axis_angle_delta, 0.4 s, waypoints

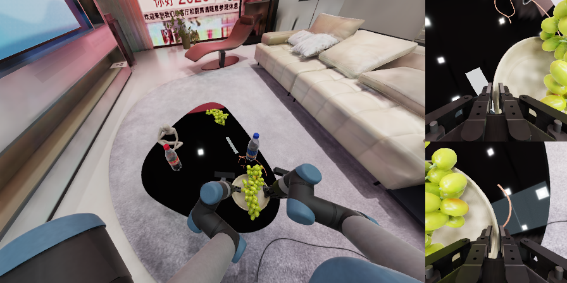R 433 -314 44, 10 24 -97, -40 -88 -26, 10. L 508 -142 47, 33 -40 -85, -39 -88 26, 8. Camera 232 -45 781, 65 -5 -76, -16 -98 -8

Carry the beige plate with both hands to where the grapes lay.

right position: 6.4 14.2 2.7; rotation: -0.81 -0.59 0.00 0.2; gripper: 0.0
left position: 6.3 14.2 2.9; rotation: -0.70 -0.71 0.07 0.2; gripper: 0.0
